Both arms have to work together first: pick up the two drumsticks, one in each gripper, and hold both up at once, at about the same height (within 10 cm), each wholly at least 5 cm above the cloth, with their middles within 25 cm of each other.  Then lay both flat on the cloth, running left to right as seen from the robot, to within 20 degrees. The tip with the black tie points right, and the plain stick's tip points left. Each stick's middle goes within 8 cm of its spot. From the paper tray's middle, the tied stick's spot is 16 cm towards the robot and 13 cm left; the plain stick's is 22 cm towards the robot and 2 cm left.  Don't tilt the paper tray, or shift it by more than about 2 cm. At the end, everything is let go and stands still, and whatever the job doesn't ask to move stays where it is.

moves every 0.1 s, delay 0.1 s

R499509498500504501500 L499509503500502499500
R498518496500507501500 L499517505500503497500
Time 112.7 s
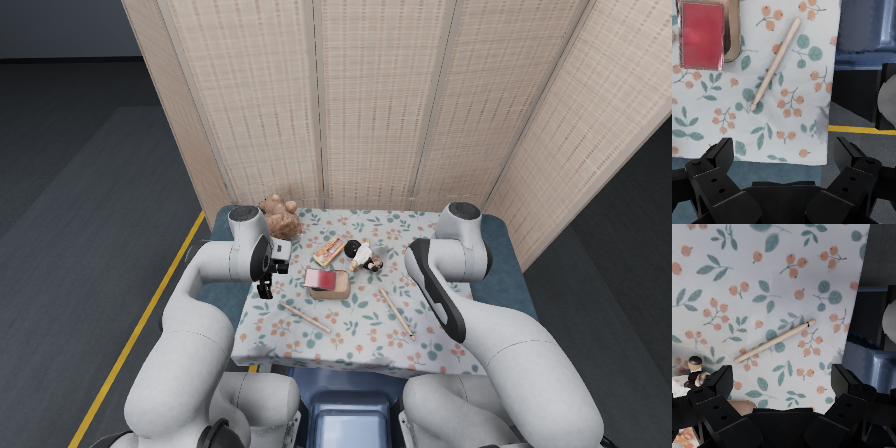C551 R566709361499600501498501400085e565627242 L443713361501600496498496400085e439625247

R496542491500519503460 L498541513500509492460
R493564486500529504460 L497564518500514488460
R492582481501538506462 L498585522499519483462
R492590478501543506471 L499597524497522480472
R493591478502546506480 L501601524495524479481
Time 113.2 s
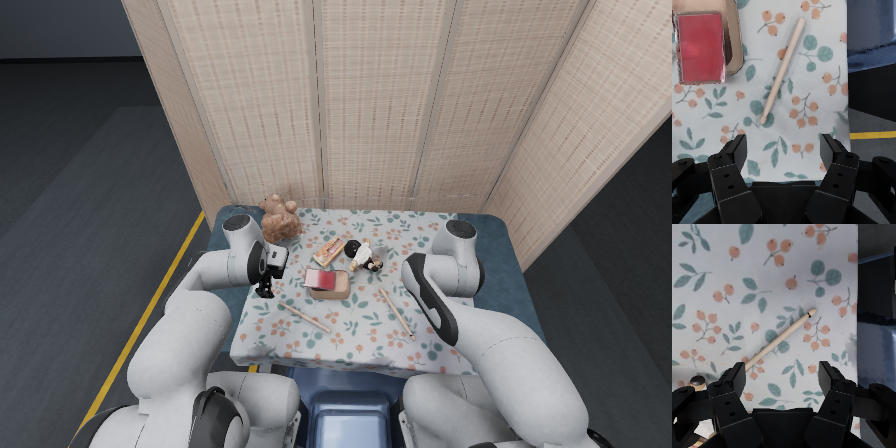C551 R563729358493600503465501406055e561626244 L441732367515599497481500402053e437622262

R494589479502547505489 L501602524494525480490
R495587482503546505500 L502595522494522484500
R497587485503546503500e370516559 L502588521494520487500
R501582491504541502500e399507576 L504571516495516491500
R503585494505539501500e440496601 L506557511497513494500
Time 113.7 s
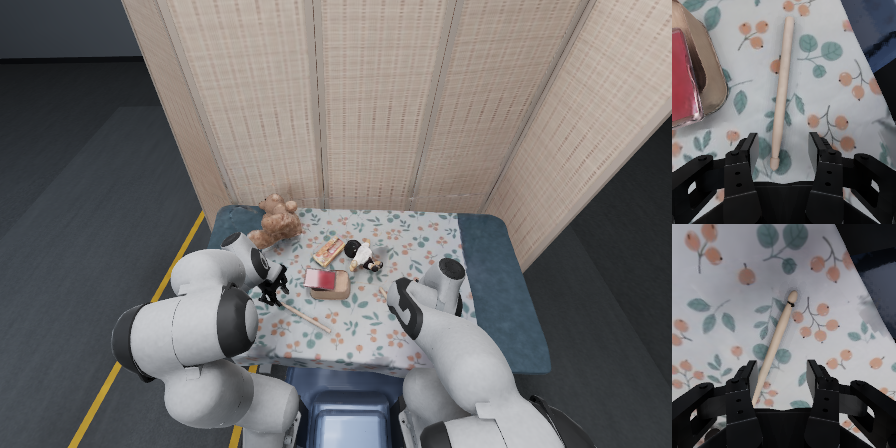C551 R559752354489599510427499431043e547625254 L443763371535592483456500410044e437620297

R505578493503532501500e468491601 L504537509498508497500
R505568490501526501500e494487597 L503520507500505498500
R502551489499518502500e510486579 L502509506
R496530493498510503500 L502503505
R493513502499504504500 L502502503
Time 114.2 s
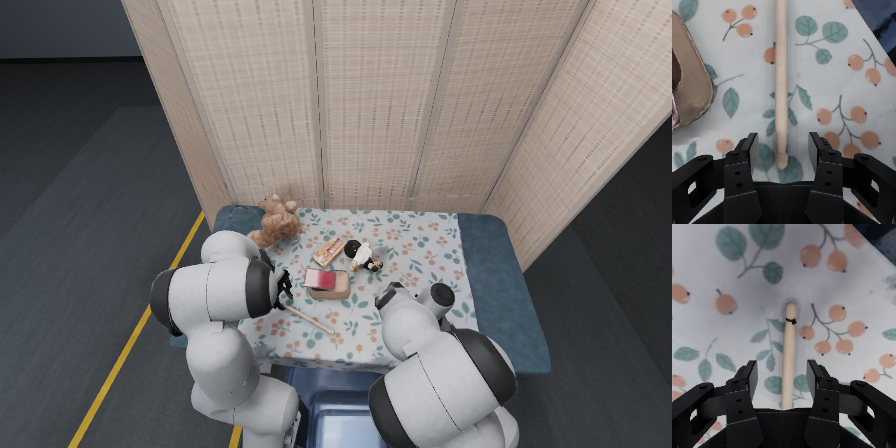C551 R561771351494599515411502454043e534625273 L444772373536591479450500413044e441625312

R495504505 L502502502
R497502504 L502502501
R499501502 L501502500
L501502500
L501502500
